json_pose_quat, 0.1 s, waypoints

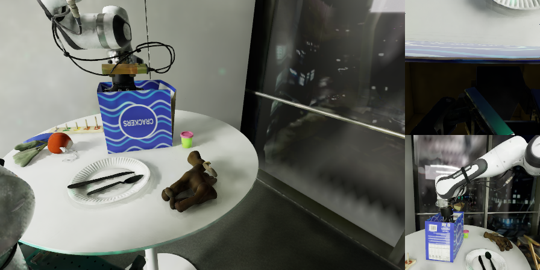R 554 197 132, -11 -9 -99, -68 74 1, 50. Camera -57 -361 435, 83 34 -44, 40 -92 4
{"arm": {"position": [0.554, 0.197, 0.132], "rotation": [0.067, 0.363, -0.929, 0.021], "gripper": 0.050}}

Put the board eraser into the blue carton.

{"arm": {"position": [0.562, 0.200, 0.082], "rotation": [0.080, 0.353, -0.932, 0.030], "gripper": 0.010}}
